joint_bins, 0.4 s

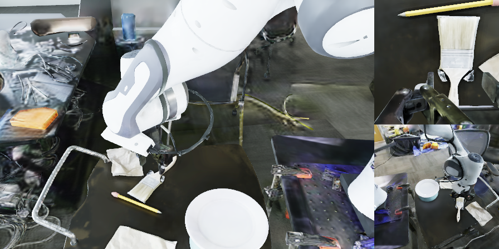R joints 33 51 -43 -115 55 141 69, 556 -128 67, -2 -1 -100, 89 -46 -2, 67. Camera 406 464 633, 7 -82 -57, -100 -8 0

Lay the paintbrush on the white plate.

127 128 129 128 127 129 128 196
